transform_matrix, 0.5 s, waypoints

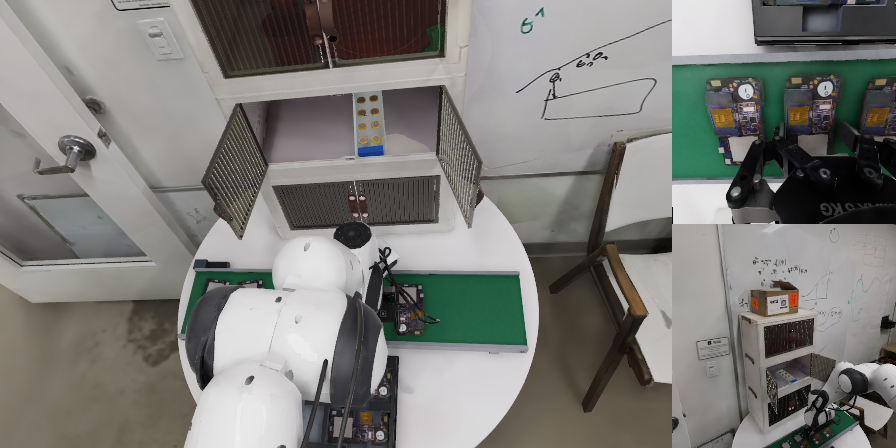R 611 -29 49, 0 -1 -100, -5 100 -1, 74. Camera 166 -185 1166, 50 20 -84, 14 -98 -15
matrix: -0.999 -0.053 0.002 0.611 -0.053 0.999 -0.011 -0.029 -0.001 -0.011 -1.000 0.049; gripper: 0.074

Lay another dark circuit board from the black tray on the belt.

matrix: -0.840 -0.541 0.043 0.551 -0.537 0.840 0.073 -0.030 -0.076 0.039 -0.996 0.091; gripper: 0.083
